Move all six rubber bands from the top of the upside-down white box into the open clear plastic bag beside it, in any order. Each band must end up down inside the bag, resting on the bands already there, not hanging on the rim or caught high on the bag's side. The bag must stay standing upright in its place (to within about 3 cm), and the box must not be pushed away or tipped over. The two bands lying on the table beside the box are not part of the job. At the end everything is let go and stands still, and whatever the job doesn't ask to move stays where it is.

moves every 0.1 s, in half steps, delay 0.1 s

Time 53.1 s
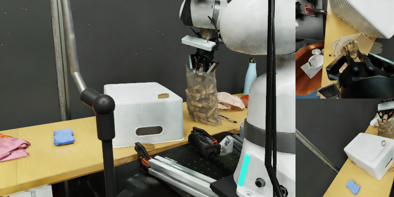C513 R554544504489598519429479568040e562418393

hold
hold
hold
hold
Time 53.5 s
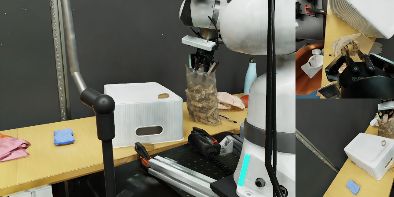C513 R554544504488597519429478568042e562418392

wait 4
R502476496
R506452490
R507418480
R507396468
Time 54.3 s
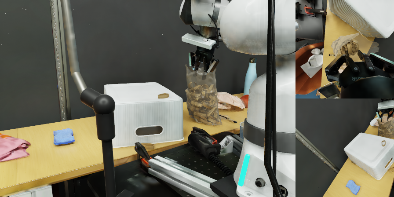C513 R554540504488597520429477567042e562417388

R481396442493506495500
R455406417486510492500
R420440401483512491500
R394468392482514489500
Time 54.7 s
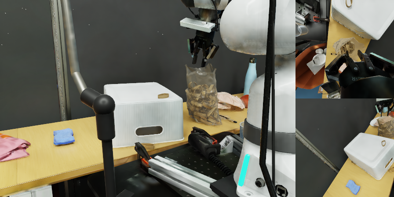C513 R548525496489598517431480569042e564414377

R384494391481514488500
R385510393481514488500
R392528400481514488500
R399542408483516487500
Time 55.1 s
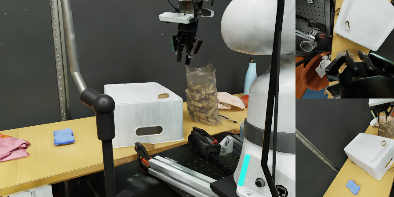C513 R528525480493599509434488574042e562413369

R417566423483516487500
R431584436483514487500
R455598457487510489500
R469606478491508492500
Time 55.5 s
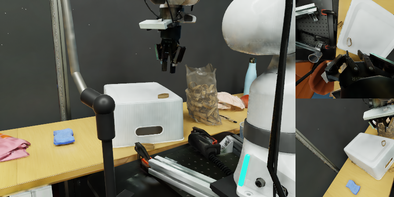C513 R516533469497600502437496578042e560413370

R483602498496506493500
R491594508500504496500
R494578513
R495564512
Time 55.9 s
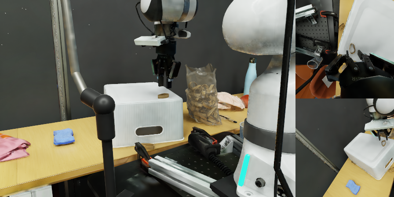C513 R514548465498600499439499579042e557414378

R495546512
R495534512
R495524512
R497520511
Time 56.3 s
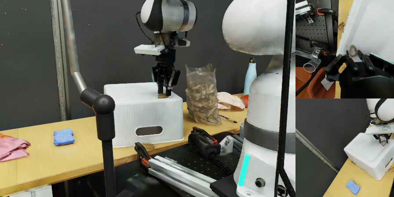C513 R514553466498600499439500579042e555415382

R497514511
R497512511
R497510511
R497510511
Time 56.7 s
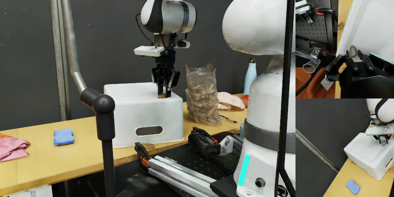C513 R513554466498600499439499579042e555415383

R499510510
R498510508
R497506506
R497504506
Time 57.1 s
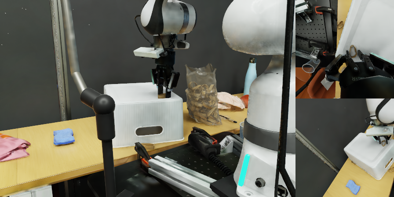C513 R513555466499600500439499580042e555416384

R499502505
R500500504
R502498503
hold
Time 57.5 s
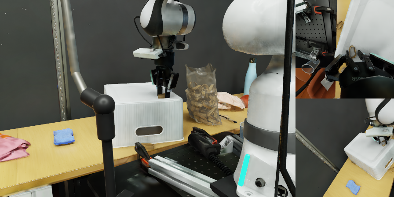C513 R513555467500600500440499580042e554416385

hold
hold
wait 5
R501498497499500498460
R501498497499500498460
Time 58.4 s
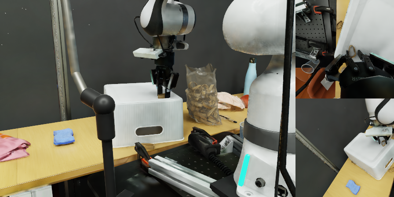C513 R513555467500600500440499580040e554416385

R501498497499500498461
R501500497500502500471
R501500497500502500474
R499500498500502500474
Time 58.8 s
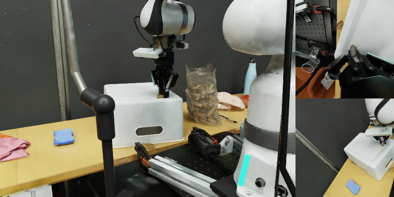C513 R513555467500600500439500580026e554416385

R499500498500502500474
hold
hold
hold
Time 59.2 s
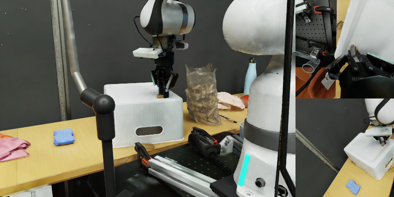C513 R513555467500600500440500580026e555416384

hold
R502480499
R502460499
R503428501500496496490
R502404503501494495490
R508378509504492491490
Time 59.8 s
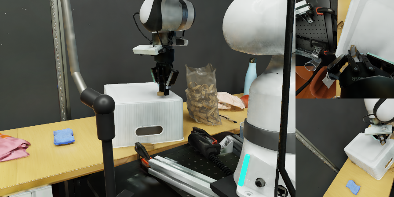C513 R513551467501600499440502580026e555415382

R514362513505492488490
R533354525505490485490
R547352538505490485490
R571372559505490485490
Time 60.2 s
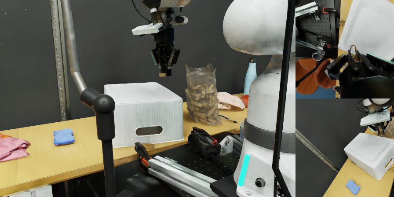C513 R517528470509600502437505578026e559413372

R589394576503488485490
R610432591501488486490
R619464603500486484490
R622494608500486484490
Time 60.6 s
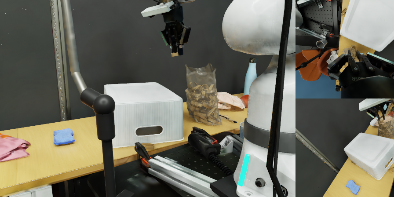C513 R532513481517598506435507576026e561413370

R619516611498484485490
R608548604498486488490
R599574600498486489490
R572602581499488494490
